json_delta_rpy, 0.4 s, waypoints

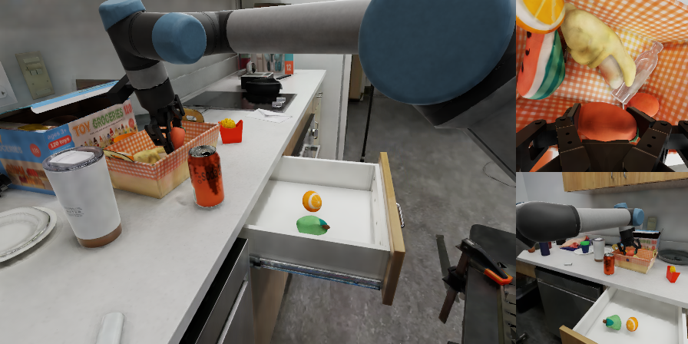R 837 62 96, 6 -26 -96, 39 -88 26, 53. Camera 293 496 359, 51 -72 -47, -83 -56 -4

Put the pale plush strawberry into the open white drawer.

{"arm": {"position": {"x": -33.0, "y": -34.7, "z": 88.7}, "rotation": {"roll": 2.9, "pitch": -4.7, "yaw": -1.3}, "grip": 0.16}}
